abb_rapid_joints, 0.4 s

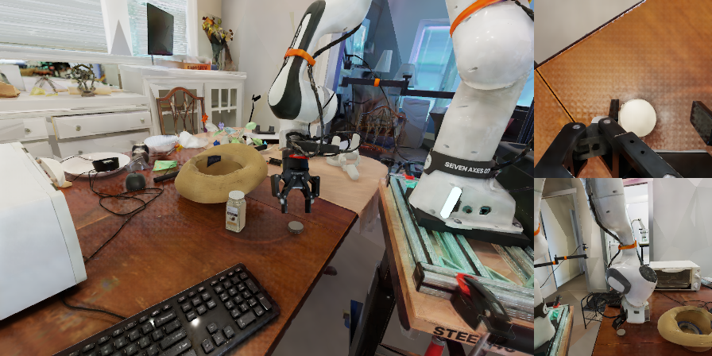R joints -27 28 22 -147 37 152 10, 338 58 60, -23 48 -85, 80 59 11, 68. Camera 264 665 421, 24 -88 -41, -95 -30 8
MoveAbsJ [-26.9,28.3,21.7,-146.8,37.1,151.9,9.9], vmax, fine, tool0;
g_MoveTo 68.1;

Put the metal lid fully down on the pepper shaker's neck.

MoveAbsJ [-14.2,21.5,19.3,-155.7,30.1,168.9,13.9], vmax, fine, tool0;
g_MoveTo 68.4;
